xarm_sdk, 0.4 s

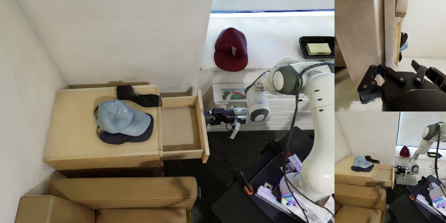R 530 14 -50, 61 79 -3, 4 1 100, 89. Camera 189 547 1196, 35 -29 -89, -64 -77 0
arm.set_servo_cartesian([530.1, 14.3, -50.1, 91.9, -1.5, 142.3])
arm.set_gripper_position(841)

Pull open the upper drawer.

arm.set_servo_cartesian([507.2, -6.8, -47.4, 89.8, 0.0, 143.2])
arm.set_gripper_position(839)
